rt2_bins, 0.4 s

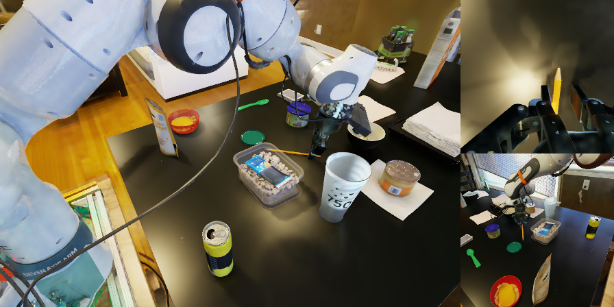R 710 13 15, -13 12 -98, -71 -70 1, 28. Camera 159 -396 575, 38 65 -65, 85 -53 -3

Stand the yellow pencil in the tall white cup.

0 128 128 128 128 128 128 172
